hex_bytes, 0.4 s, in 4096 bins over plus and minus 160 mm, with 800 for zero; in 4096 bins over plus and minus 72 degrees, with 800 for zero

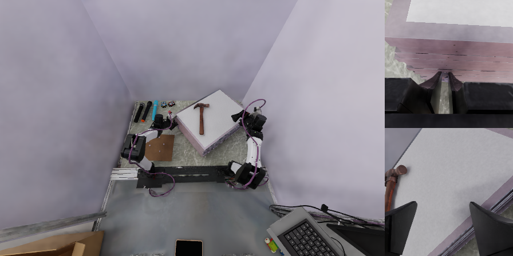R 357 725 520, -18 33 93, 85 52 -2, 87. L -113 869 553, 73 36 58, 62 -2 -78, 10. Camera 977, 2 86 51, 100 -3 0

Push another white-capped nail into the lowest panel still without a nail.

80080080080080080000079A81A6C38157A480CB55
